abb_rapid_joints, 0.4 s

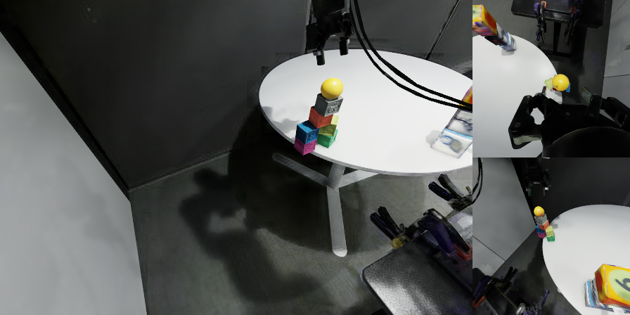R joints 7 36 -2 -77 0 91 -2, 615 52 317, -38 -6 -92, -14 99 0, 88. Camera 148 547 605, 65 -25 -72, -43 -90 -8
MoveAbsJ [6.6,36.1,-1.7,-77.2,-0.4,91.0,-1.9], vmax, fine, tool0;
g_MoveTo 88.2;

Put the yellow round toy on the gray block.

Stop;
